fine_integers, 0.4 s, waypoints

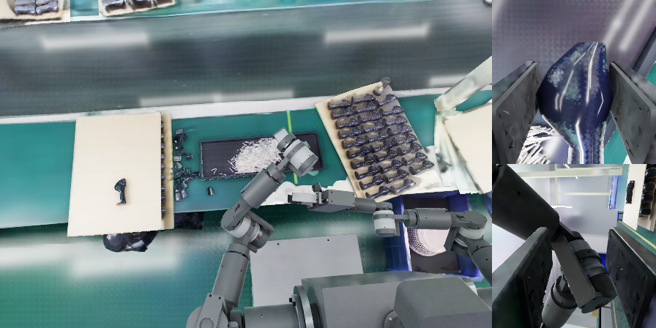R 316 131 186, 14 97 19, 2 19 -98, 32. L 488 80 53, 15 -27 -95, -88 -47 0, 37. Camera 168 293 1139, 27 -2 -96, -8 -100 0
31571,13135,18589,-13761,1003,-1143,3154,48762,8048,5283,25380,-15218,3985,3734

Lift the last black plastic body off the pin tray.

31567,13144,18596,-13755,1040,-1091,3018,49450,9200,6083,25027,-11872,4814,2616
